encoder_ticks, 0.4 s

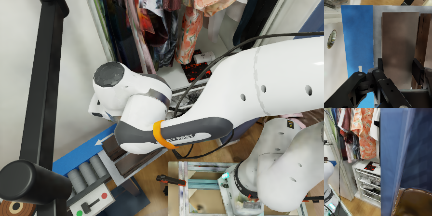R joints 74 -11 0 -140 -2 130 -51, 441 -127 250, 1 0 -100, -61 80 -1, 45. Camera 322 146 968, 1 -45 -89, -100 -2 0
2890,1921,2049,453,2020,3523,1464,45

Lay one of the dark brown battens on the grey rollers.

2891,1903,2050,476,2021,3479,1462,5
